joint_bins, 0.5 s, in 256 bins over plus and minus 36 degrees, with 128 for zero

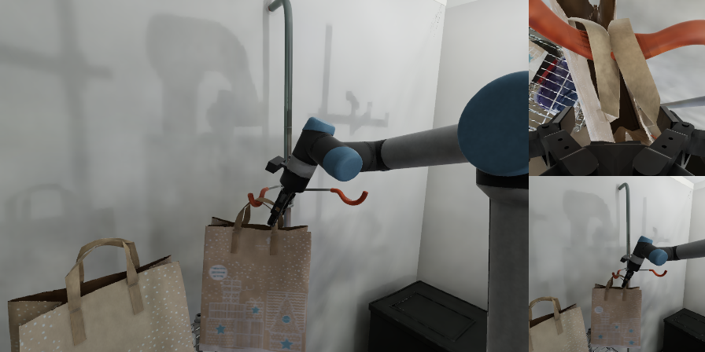R joints -199 -84 96 -122 -75 -45, 637 -13 323, 39 13 -91, 45 -89 7, 85. Camera 44 609 596, 71 -68 -17, -69 -72 1

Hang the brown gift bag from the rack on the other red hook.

128 128 128 128 128 128 255
